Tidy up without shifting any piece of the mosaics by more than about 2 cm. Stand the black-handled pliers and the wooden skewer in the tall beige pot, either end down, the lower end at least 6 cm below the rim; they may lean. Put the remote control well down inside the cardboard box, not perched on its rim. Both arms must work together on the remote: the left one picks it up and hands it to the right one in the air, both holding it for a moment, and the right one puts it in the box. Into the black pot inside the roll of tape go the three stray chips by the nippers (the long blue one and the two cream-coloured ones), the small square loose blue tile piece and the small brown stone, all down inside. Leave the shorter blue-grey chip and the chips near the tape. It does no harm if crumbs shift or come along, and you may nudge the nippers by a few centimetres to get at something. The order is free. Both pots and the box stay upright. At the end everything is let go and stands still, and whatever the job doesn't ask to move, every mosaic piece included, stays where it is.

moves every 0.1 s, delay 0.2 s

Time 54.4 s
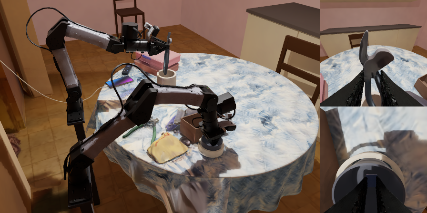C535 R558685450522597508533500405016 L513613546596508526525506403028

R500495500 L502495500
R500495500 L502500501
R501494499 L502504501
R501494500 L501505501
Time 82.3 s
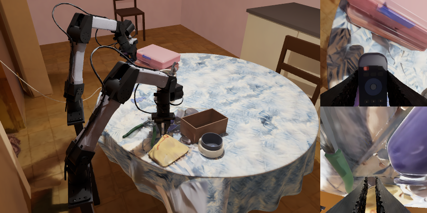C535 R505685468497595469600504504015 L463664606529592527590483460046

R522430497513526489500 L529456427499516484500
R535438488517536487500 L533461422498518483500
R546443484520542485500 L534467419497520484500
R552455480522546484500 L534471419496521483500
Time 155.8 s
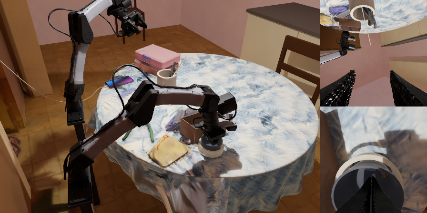C535 R559685449522597508533501406004 L482603569580542456554484583060

R499496500
R499497499
R499498499
hold
R498501500
R498502500
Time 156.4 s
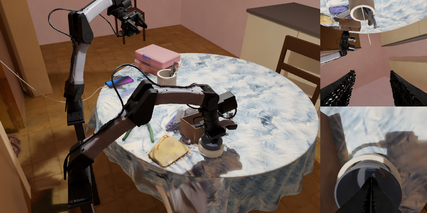C535 R559684450523597509533501406004 L482603569580542456554484583060

R498502500
R499502499500501501514
R499502499500501500511
R499501500500501500505
hold
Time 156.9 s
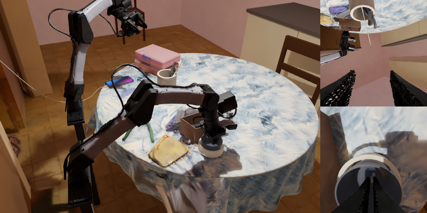C535 R559683449523597509533501406015 L482603569580542456554484583060

R499502499
R499504499
R499504499
R500503500
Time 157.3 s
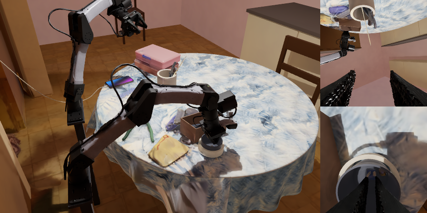C535 R559683449523597509533501406014 L482603569580542456554484583060

R501502501
R497493499499500502500
R492486497499500504500
R496475499499500502500
R501469501500500500500
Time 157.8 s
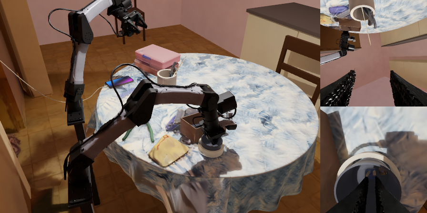C535 R558681449522597508533501405014 L482603569580542456554484583060

R500468499500499499500
R496475496500499500500
R477482486499499504500
R465474480499499504500
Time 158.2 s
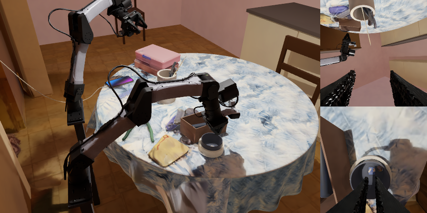C535 R560670450526596510533500405014 L482603569580542456554484583060

R456465476
R460460475501499498500
R470472480
R478487486501498499500
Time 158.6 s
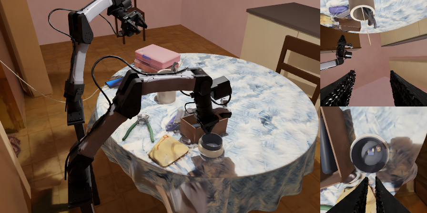C535 R545661443522597507532500405014 L482603569580542456554484583060

R491501494
R498509499500498502500
R503508501
R504507501
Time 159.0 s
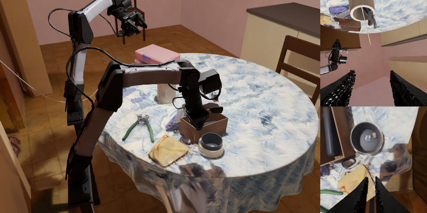C535 R539656439523597507531500405014 L482603569580542456554484583060

R504506502
R504507502
R504507502
R504506501
R503506501
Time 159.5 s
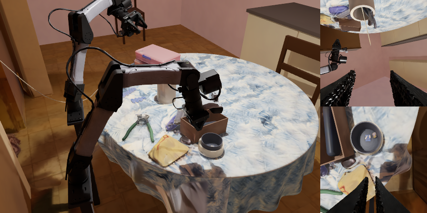C535 R539656439523597508532500405014 L482603569580542456554484583060

R502506501
R502506502
R502503502
R502500502
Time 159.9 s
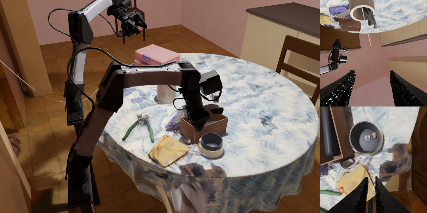C535 R540657438522597507532500405014 L482603569580542456554484583060

R501498502
R501497501
R500498501
R500498501
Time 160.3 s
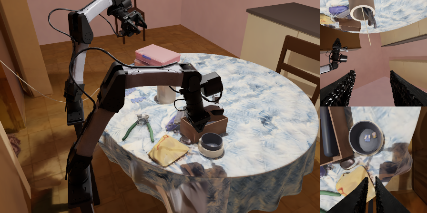C535 R540658439522597507532500405014 L482603569580542456554484583060

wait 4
R492504493497492501500
R485510487495485503500
R469522474492479507500
R455528462491477510500
R448529458492478510500
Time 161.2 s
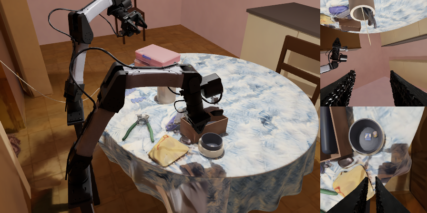C535 R535665434515599505544498410014 L482603569580542456554484583060

R450528459494480508500
R462530471496484505500
R472533481497488504500
R485531491498492501500
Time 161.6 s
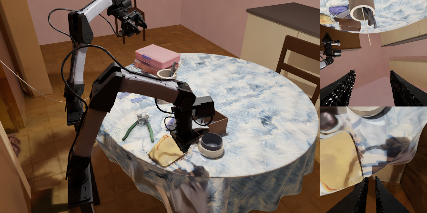C535 R521676422502600501558500419014 L482603569580542456554484583060

R492528496499495499500
R492527498499498499500
R488529498499500501500
R482526502499500503500
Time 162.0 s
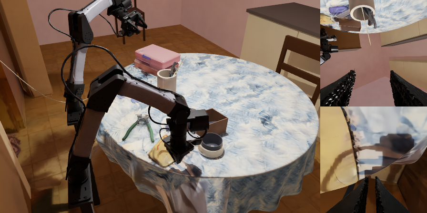C535 R520684422504600502562499422014 L482603569580542456554484583060

R478521506498501504500
R478515507499503504500
R477511509499505504500
R478507508499506504500
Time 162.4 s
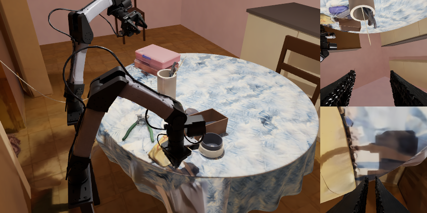C535 R517689422503600501562499422014 L482603569580542456554484583060

R478504508499507503500
R478502507499506503500
R477500507499506503500
R480498504499504502500
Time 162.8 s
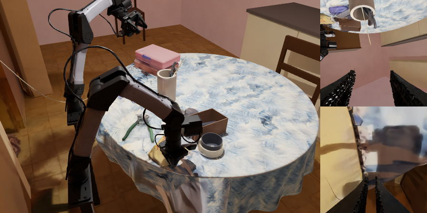C535 R514691425502600501559500419014 L482603569580542456554484583060

R482498502499503502500
R484498500499502502500
R485498499499502502500
R483491494498501505500
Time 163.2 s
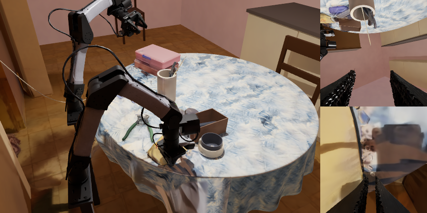C535 R513691426502600501557500418014 L482603569580542456554484583060

R481484489498501508500
R481468486497500509500
R483453486497500509500
R492433487498500505500
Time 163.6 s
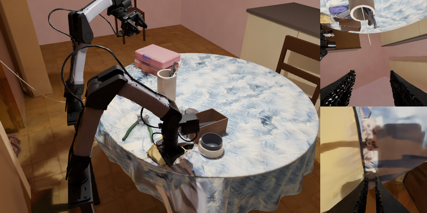C535 R511688425497600500556502417014 L482603569580542456554484583060

R494420487499500503500
R491422487499499502500
R485429487499499502500
R480448488498499504500
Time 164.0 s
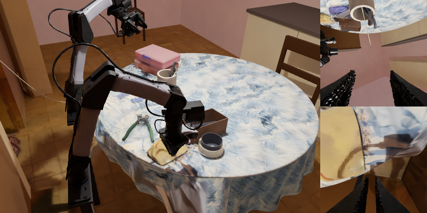C535 R516666424503600502555500417014 L482603569580542456554484583060

R480461490498499504500
R482477491498499504500
R484486492498499504500
R486489492498499503500
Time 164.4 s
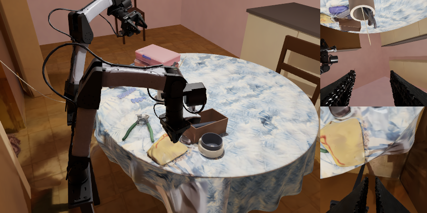C535 R515656423503600502556500417014 L482603569580542456554484583060

R489489493
R490490494
R491490494
R493490495
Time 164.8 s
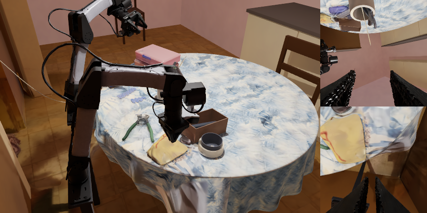C535 R513656422501600501556501417014 L482603569580542456554484583060

R495493496
R497497497
R499501498
R500502499
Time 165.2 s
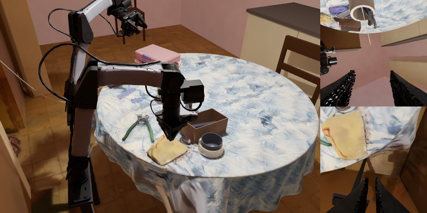C535 R511653421501600501556501417014 L482603569580542456554484583060

R501502499
R501502499
hold
hold
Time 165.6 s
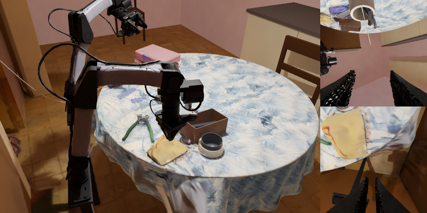C535 R511653421500600501556500417014 L482603569580542456554484583060

hold
hold
hold
hold
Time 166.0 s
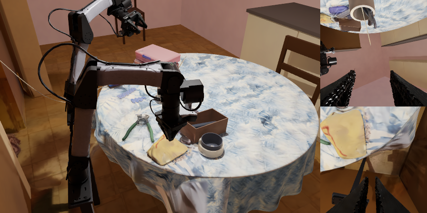C535 R511653421500600501556500417014 L482603569580542456554484583060

hold
hold
hold
hold
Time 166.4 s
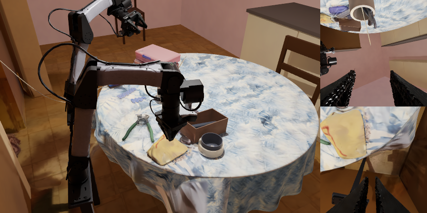C535 R511653421500600501556500417014 L482603569580542456554484583060

hold
hold
hold
hold
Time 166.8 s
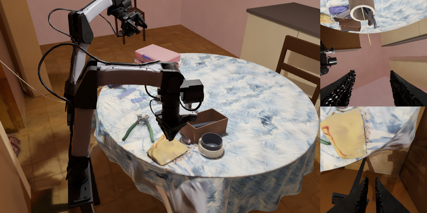C535 R511653421500600501556500417014 L482603569580542456554484583060

done
